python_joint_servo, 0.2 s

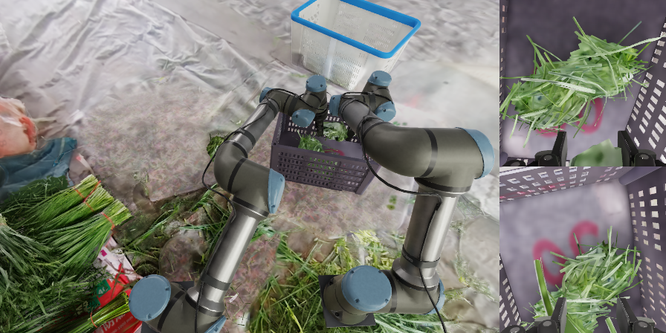R joints -94 -124 -84 -63 96 113, 668 -451 260, -4 9 -100, -89 45 7, 49. L joints -121 -157 -29 -72 80 -118, 715 -326 248, 11 -23 -97, 99 -5 12, 49. Camera -144 24 1237, 56 -1 -83, -4 -100 -1
right.servo_j([-1.634, -2.167, -1.465, -1.104, 1.672, 1.979])
right.gripper.move(0.049)
left.servo_j([-2.105, -2.739, -0.503, -1.257, 1.395, -2.057])
left.gripper.move(0.049)

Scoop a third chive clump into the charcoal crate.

right.servo_j([-1.631, -2.187, -1.459, -1.103, 1.672, 1.972])
right.gripper.move(0.048)
left.servo_j([-2.108, -2.749, -0.508, -1.241, 1.378, -2.055])
left.gripper.move(0.048)
